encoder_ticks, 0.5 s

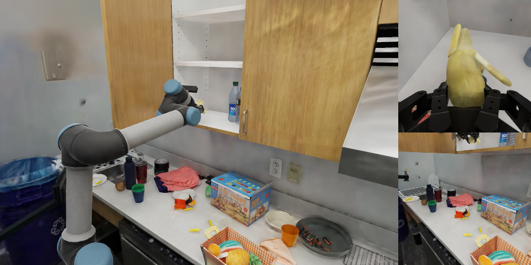R joints -183 -81 74 -137 -75 -10, 714 162 573, 80 22 -56, 26 -97 -1, 37. Camera -295 -716 873, 73 62 -30, 65 -76 0
-31,1124,2894,484,1192,1933,37

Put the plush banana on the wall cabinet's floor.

-8,1209,2849,439,1173,1947,0
